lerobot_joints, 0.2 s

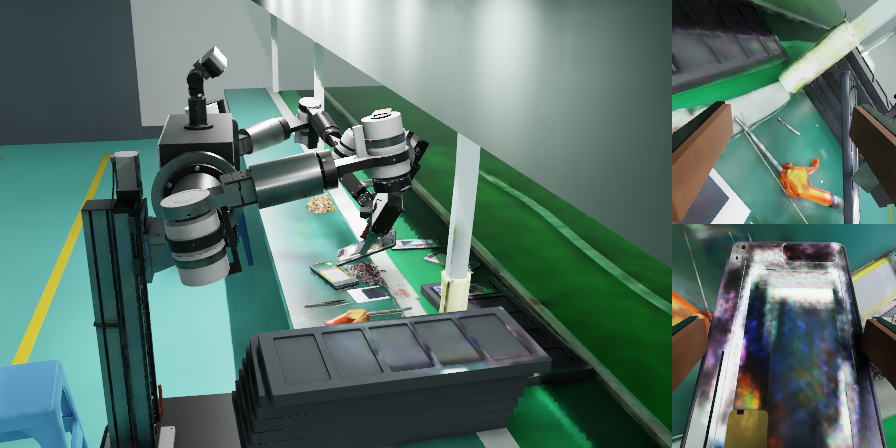R joints 10 96 -3 -67 -51 -85 81, 404 -31 183, -41 23 -88, 20 97 16, 73. L joints -9 56 18 -114 151 -9 67, 476 82 197, 32 -89 -33, -53 -46 71, 55. Camera 84 -1769 878, 13 93 -34, 99 -14 0
{"right_j1.pos": 10.3, "right_j2.pos": 95.6, "right_j3.pos": -3.2, "right_j4.pos": -67.1, "right_j5.pos": -51.3, "right_j6.pos": -84.5, "right_j7.pos": 80.6, "right_grip.pos": 98, "left_j1.pos": -8.6, "left_j2.pos": 55.6, "left_j3.pos": 18.5, "left_j4.pos": -113.9, "left_j5.pos": 151.0, "left_j6.pos": -9.1, "left_j7.pos": 66.5, "left_grip.pos": 74}

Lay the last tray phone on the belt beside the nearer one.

{"right_j1.pos": 10.3, "right_j2.pos": 95.6, "right_j3.pos": -3.2, "right_j4.pos": -67.1, "right_j5.pos": -51.3, "right_j6.pos": -84.5, "right_j7.pos": 80.6, "right_grip.pos": 78, "left_j1.pos": -9.9, "left_j2.pos": 51.4, "left_j3.pos": 21.5, "left_j4.pos": -114.5, "left_j5.pos": 154.7, "left_j6.pos": 0.4, "left_j7.pos": 68.7, "left_grip.pos": 75}
